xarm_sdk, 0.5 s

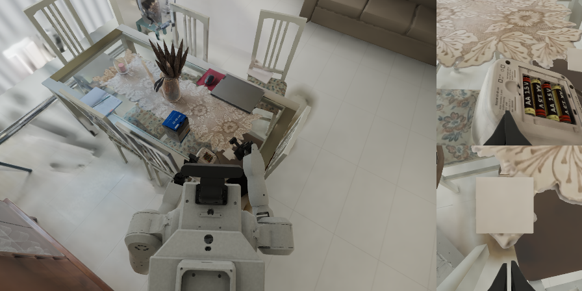R 557 -141 83, 27 28 -92, 73 -68 1, 3. L 517 113 79, 84 -43 -34, -46 -89 0, 0. Camera -101 -11 1387, 48 0 -88, 3 -100 2
right.set_servo_cartesian([557.5, -141.2, 83.3, 179.5, -23.1, 47.5])
right.set_gripper_position(31)
left.set_servo_cartesian([516.5, 112.5, 79.3, -179.8, -70.0, -27.3])
left.set_gripper_position(0)

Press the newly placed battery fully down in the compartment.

right.set_servo_cartesian([562.2, -133.8, 73.1, 180.0, -23.9, 46.4])
right.set_gripper_position(35)
left.set_servo_cartesian([514.4, 113.3, 69.7, -180.1, -67.9, -26.5])
